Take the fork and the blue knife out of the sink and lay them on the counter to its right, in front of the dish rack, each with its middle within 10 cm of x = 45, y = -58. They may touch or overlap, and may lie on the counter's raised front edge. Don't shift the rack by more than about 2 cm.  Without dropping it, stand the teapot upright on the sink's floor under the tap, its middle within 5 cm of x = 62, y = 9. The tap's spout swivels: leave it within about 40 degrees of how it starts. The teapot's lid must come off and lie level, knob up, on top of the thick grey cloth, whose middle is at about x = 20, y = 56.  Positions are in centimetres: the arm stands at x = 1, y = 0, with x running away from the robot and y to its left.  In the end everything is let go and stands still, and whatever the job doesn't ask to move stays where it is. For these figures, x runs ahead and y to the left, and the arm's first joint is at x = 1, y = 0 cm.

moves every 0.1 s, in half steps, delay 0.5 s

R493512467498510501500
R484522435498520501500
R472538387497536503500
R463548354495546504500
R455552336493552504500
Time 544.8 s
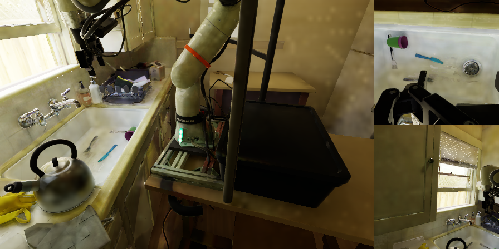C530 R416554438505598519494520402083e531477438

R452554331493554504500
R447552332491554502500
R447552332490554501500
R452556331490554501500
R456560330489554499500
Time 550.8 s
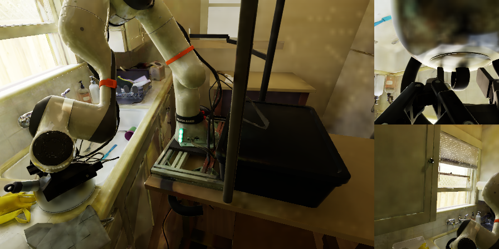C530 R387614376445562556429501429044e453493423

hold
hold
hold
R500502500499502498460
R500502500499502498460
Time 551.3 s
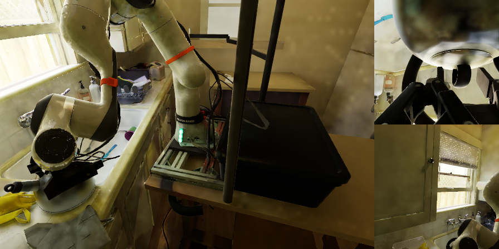C530 R388614376444562555430500429044e454492423

R500502500499502498460
R502502499500500500468
R502502499500500500478
R502502499500500500483
R502502499500500500483
R502502499500500500483
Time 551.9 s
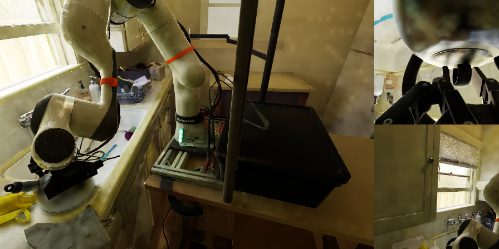C530 R387613376444562555430500429027e454492424

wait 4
R502490499
R502478499
R503468503
R505458509
R506462513
R506470513
R503478513
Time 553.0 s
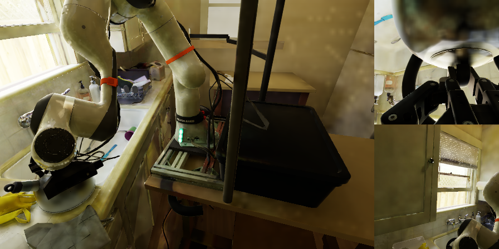C530 R388613376444562555430500429017e455492424

R502486512
R501488510
R501490507
R501492504
R501494502
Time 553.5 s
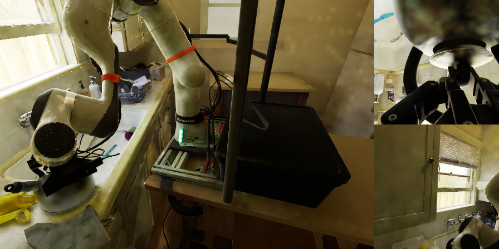C530 R388610376443562555429498429017e457490424

hold
hold
hold
hold
hold
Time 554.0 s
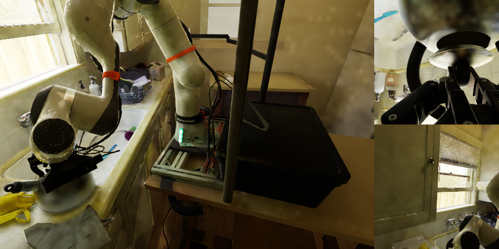C530 R388608377444562555429500429017e458489425

R524498482
R548496467
R571492451
R584488445
R582488433
R574488424502502506490
R559498393501500507490
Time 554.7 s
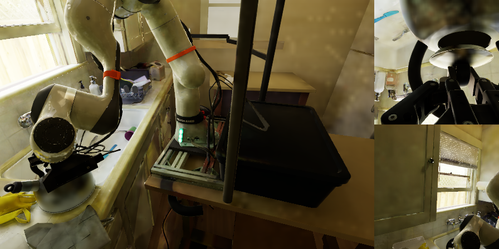C530 R390608376445563555430500429017e459488425

R545512365501498504490
R533538354501498504490
R522560353501500502490
R506582371503500503490
R491596387
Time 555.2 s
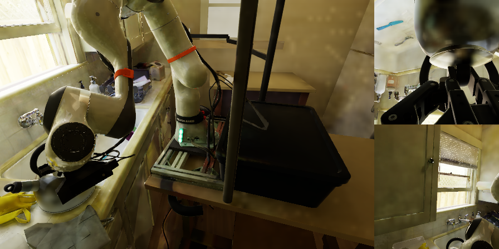C530 R404606364444564553432501426017e461489419

R480606405504500507490
R476612416504500507490
R476606431504500507490
R478596443505500509490
R481578459503502510490
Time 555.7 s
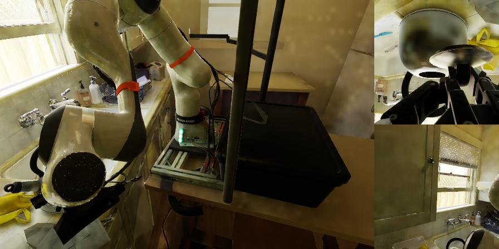C530 R413610340441565548437501422017e459499406

R484564472503502510490
R486556483503502510490
R487552490503502510490
R486540493503502510490e511538470
R488530495502502512490e512530474
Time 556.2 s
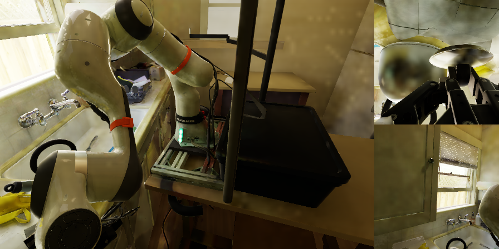C530 R412627327441566546439502420017e455514395

R489522493501502510490
R494518492501502510490
R493518495499502508490
R493518495499502508490
R495518497501502507490
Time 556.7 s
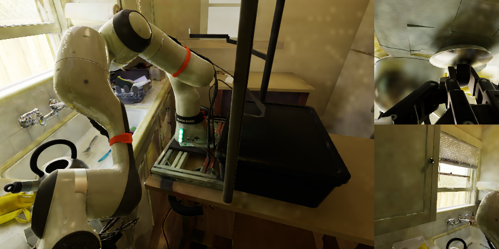C530 R411634326441565547439503420017e455521391

R496514495
R496508495
hold
R498496501
R500496506
